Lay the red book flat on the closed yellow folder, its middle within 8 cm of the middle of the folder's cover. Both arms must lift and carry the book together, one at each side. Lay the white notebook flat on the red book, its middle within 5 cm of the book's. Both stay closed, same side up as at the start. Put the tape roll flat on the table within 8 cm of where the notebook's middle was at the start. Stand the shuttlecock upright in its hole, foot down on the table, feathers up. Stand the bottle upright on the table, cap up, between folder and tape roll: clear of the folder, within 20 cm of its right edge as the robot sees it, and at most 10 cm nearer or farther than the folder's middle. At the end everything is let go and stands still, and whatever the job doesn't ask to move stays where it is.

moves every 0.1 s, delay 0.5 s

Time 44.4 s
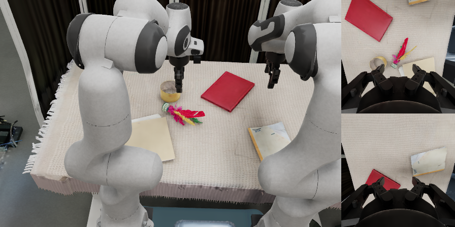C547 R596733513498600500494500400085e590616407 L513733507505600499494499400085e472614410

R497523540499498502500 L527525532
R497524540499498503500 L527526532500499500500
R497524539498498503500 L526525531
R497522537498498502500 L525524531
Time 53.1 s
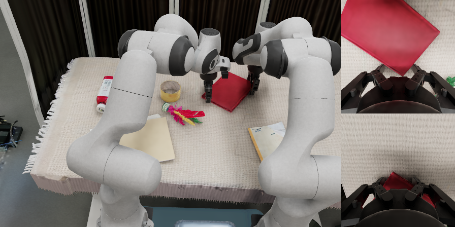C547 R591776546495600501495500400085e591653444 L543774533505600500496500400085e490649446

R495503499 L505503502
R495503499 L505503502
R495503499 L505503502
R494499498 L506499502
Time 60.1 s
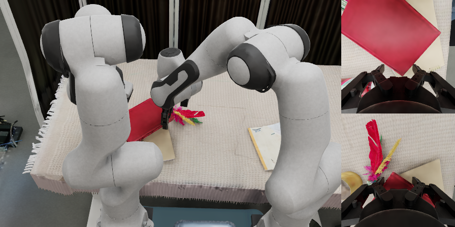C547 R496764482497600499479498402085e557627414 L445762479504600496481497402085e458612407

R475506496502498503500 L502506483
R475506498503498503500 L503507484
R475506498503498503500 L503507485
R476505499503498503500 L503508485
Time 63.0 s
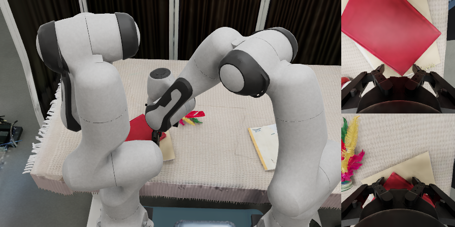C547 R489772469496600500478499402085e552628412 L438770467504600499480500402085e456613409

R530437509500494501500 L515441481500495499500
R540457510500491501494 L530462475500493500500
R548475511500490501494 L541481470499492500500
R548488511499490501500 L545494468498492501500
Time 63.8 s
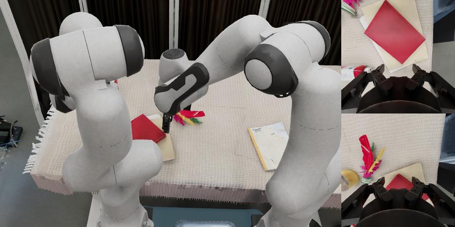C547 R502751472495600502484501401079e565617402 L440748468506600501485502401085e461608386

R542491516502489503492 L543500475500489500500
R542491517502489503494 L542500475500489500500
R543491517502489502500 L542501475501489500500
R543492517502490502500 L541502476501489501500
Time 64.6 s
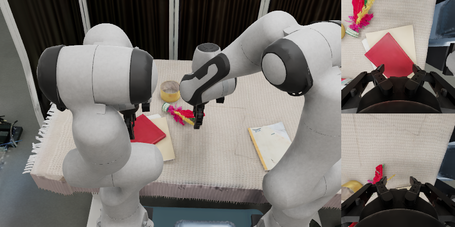C547 R528751475493600498502498400071e574613398 L470748460506600500502499400085e466608374

R542491515502489502500 L537503481501489501500
R542491515501489502500 L537504482501489501500
R542492514501489502500 L537503484501489501500
R531492512501492502500 L524503488500492500500
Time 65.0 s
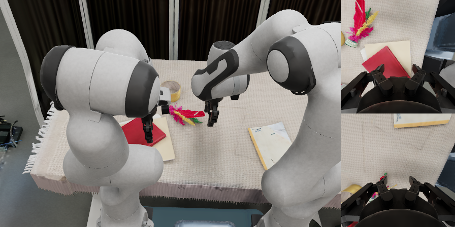C547 R540751477492600497511498401062e577613397 L485748456505600500511499401085e468609370

R530492511500492502492 L525503490500492500500
R531492510500491502492 L527505491500491500500e510500503
R536491511500490502494 L534506489499490501500
R530491511500492502500 L525507491499492501500
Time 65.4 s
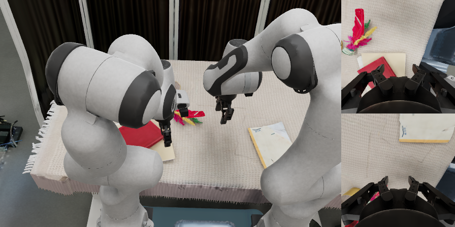C547 R553751481491600498521500402063e580612397 L501748451505600501521500402085e469609369

R532491511500492502500 L526507493499492501500
R533491511500491502500 L528507494499491500500
R537491513500490502500 L534507493499490500500
R530491512500492502500 L524507495499492500500
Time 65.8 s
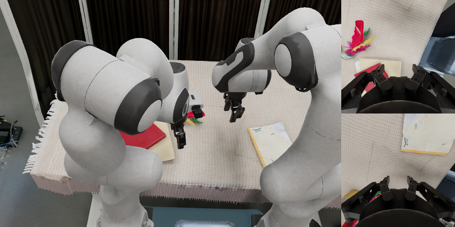C547 R560751482491600497527500404054e582612397 L510748449505600502526501404085e471609368

R531491513500492502492 L525507495499491500500
R532491514500491502492 L527508496499491501500
R536491516500490502494 L532508496499490501500
R530491516500492502500 L523508499499492502500
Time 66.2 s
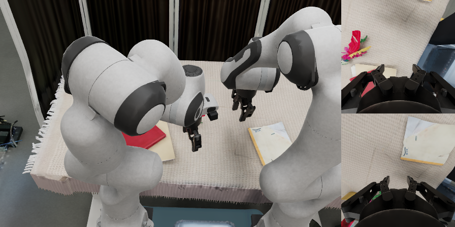C547 R568751482490599496533500406054e584612397 L522748446505600503533501406085e474609370

R531491516499492502500 L525508499499492501500
R533493516499491502500 L526508500499491502500
R537494517499490502500 L532508499499491502500
R531495517499492501500 L524508500499493501500
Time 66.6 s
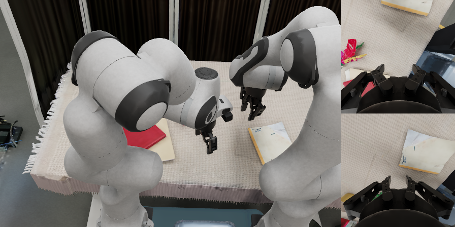C547 R577751483490599495540500408046e586612397 L534748443505600503540501408085e476609374

R533497517499492501492 L526508500498492500500
R534498517499491501492 L528509500498491501500
R539498517499490501495 L533509499498491501500
R534498516499491501500 L526508500498493500500
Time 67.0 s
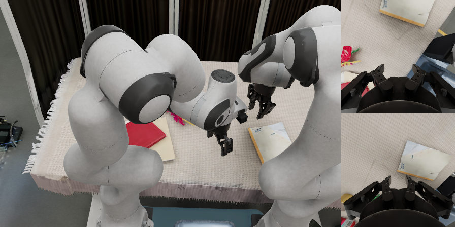C547 R585750484489599494546500411046e587612397 L545748441504600504546501411085e479609380

R536498516499491501500 L528509499497492500500
R537498516499490501500 L528509499497491501500
R540498516499489500500 L534509497497491502500
R535497515499491500500 L525510497497493503500
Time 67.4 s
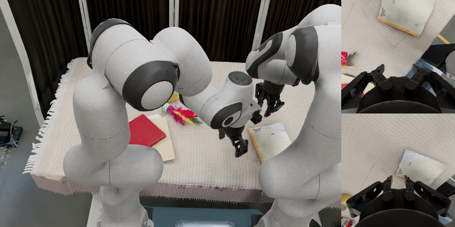C547 R592749485488599494551500414037e589612399 L556748440504600505552502415085e481610388

R536498515499491500492 L525510499497493503500
R536498514498491500492 L523511501497493504500
R536498514498491500494 L522510503498493504500
R534498514498492500500 L519510503499494504500
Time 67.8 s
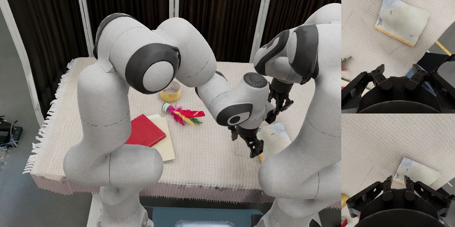C547 R600749486488599493557501418038e591613400 L568748438506600505558500419085e482612400

R531498513499493500500 L515510504499495504500
R525498512499494499500 L506509506500497504500
R522498511499494499500 L502509508500497504500
R521497510499494499500 L500508509501497504500
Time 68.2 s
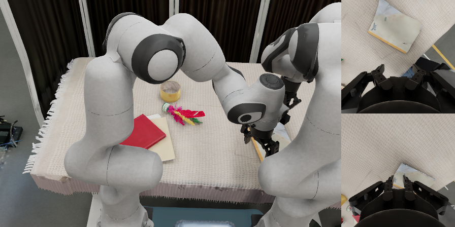C547 R607749487487599492562501422030e592614402 L579748436506600503564498423085e485616408

R521497510499494499500 L500507509501498504500
R522497510499495500500 L500507508501498504500
R522497510498495500500 L500507507501498504500
R522498510498495500500 L499507508501498504500
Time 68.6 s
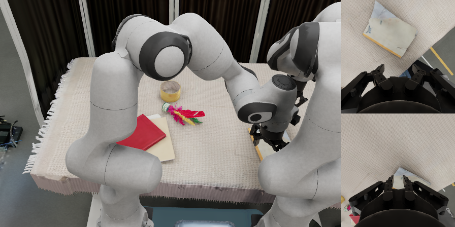C547 R611750488488599491565501424030e593615404 L586749434506600502566497425085e489619413

R522498510499495499500 L499507508501498503500
R519498510499496499500 L496507509502499503500
R517498510499496499500 L493507509502499504500
R516497510499497499500 L491507510502499504500
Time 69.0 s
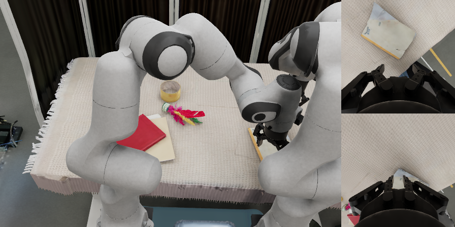C547 R613750489488599491566501425030e594615404 L589749434506600501568497427085e491620414

R516497509499497499500 L490506510502499504500
R516497509499497499500 L489506510502500503500
R515497509499497499500 L489506510502500503500
R514498508 L491505508501500503500
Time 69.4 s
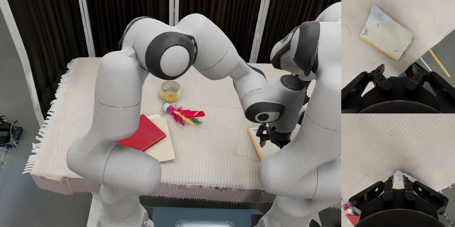C547 R615750489488599490567501426030e594615405 L591749434506600501569497428085e492621415

R509499506 L494504504
R504500504 L497502501
hold
hold
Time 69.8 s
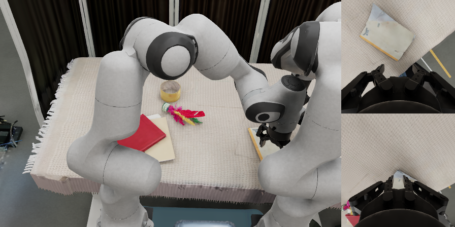C547 R616749490488599490568500427030e595616406 L590750435504600502569499428085e492621416

R498499499
R498499499
R498499499
R498499499
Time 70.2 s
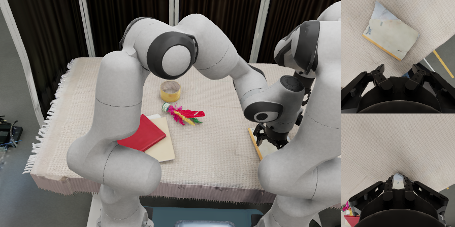C547 R619749491489599489569500428030e595616407 L588751436502600502569500428085e492622416

R498499499
R498499499
R498499499
R498499499
R499499499
R499499499
R499499499
R498512499 L499513500
R497526500 L499526500
R497540500 L499540500
R498547502501500500500 L501546499
R500548504 L504544499498499498500
R501542505 L505538499498499497500
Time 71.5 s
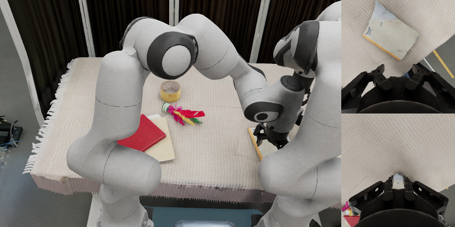C547 R618750491489599488570499428030e595617409 L588752436502600503569501428085e493623417

R502534506 L507528501499499497500
R502526506 L508522503
R502520506 L508516504
R502516506 L508513504
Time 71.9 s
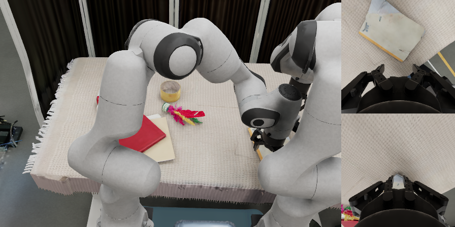C547 R617759490489599487570498429030e595619412 L586762436500600503569502428085e496626420

R502515506 L508512504
R502515505 L508511504
R502513505 L507509503
R501513504 L507509503
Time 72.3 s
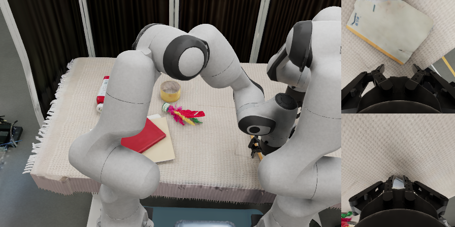C547 R617767489490599487570498429030e596623418 L587770436500600502570502428085e500631424

R501512503 L507509504
R501511503 L507507504
R502510503 L507505503
R502509503 L506504502
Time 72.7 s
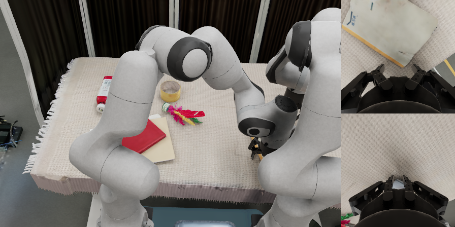C547 R616769489490599487570498429030e596623419 L587773437500600503570502428085e502632425

R503508503 L506502501
R503507503 L505502501
R502507502 L504502501
R501505501 L502501501
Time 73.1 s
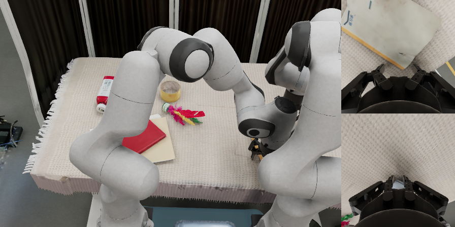C547 R616770489490599487570498429030e596624420 L588775437500600503570502428085e503634426

R500502501
hold
hold
hold
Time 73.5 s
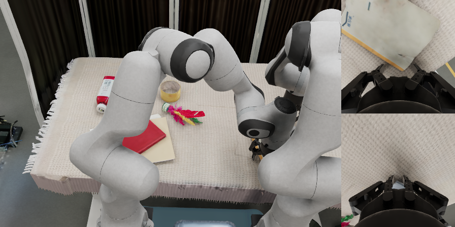C547 R617771490489599489570500428030e597625420 L589775438502600503570500428085e503634426

hold
hold
hold
hold
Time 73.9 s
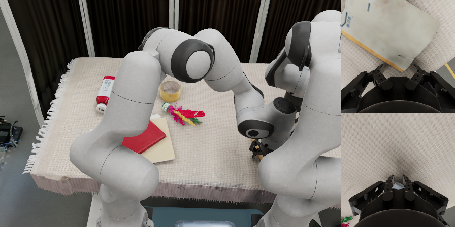C547 R617772490489599489570500428030e597625421 L589775438503600503570500429085e503634426

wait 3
R499500500 L500500502
R499501499 L501501503
R497502497 L502501505
R496502495 L503502506
R495503494 L503502506
R495503492 L503503506
R495503491 L503504506
R495502490 L503504507
R494502488 L503504507
R493502486 L503503507
R494502487 L502503507
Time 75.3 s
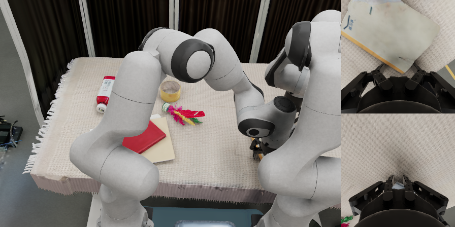C547 R616772490489599489570500428030e597625421 L590775440503600503571500429085e503635426

R494502489 L501503506
R495502490 L500503505
R495502490 L500503505
R495502490 L500503505
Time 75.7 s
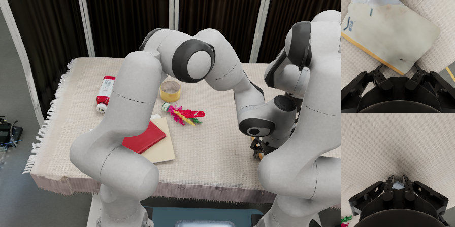C547 R616772489489599490570500428030e597625420 L591775441504600503571499430085e504635427

R495502490 L500503505
R495502490 L501502504
R495502491 L501502504
R495502491 L501502504
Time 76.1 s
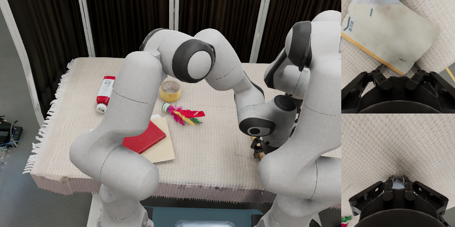C547 R615772488489599490570500428030e597624420 L591775441504600503571499429085e504636427

R495502491 L501502504
R495502491 L501502504
R495502491 L501502504
R495502491 L501502504
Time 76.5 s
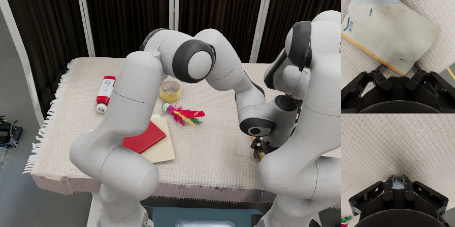C547 R615772488489599491570501428030e597624420 L591775441503600503570500429085e504636427

R496499491 L502499506
R496496492 L504495507
R496489492 L504486507
R496482492 L504478507
R497469492497500501500 L504462507
R497459492497500501500 L503448507
R498466492497500501500 L503452508
R497476491496500500500 L501462508
